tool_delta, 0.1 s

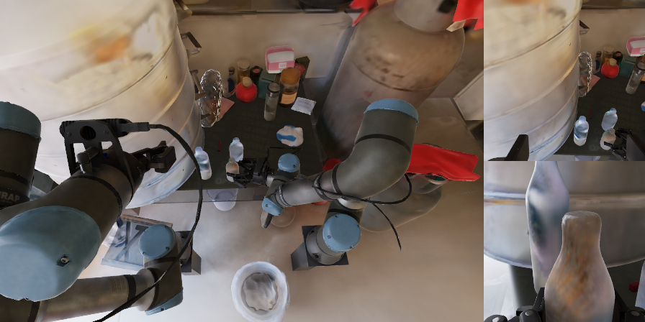R -43 1001 517, -91 21 35, 36 0 93, 56. L -197 429 269, -7 62 78, 100 1 8, 88. Camera 1600, 0 87 48, 100 0 0

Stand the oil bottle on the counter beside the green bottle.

R500500500500500500467 L500500500
